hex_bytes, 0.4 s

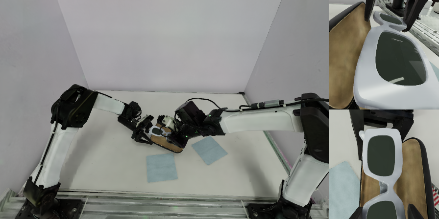R 34 538 446, -50 77 40, 44 -17 88, 46. L -49 599 486, 84 31 -44, -42 -14 -90, 55. Camera 656, 1 65 76, 100 -1 0

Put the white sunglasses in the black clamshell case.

7937FA85680B7EC8158FA7FC803801800800800892
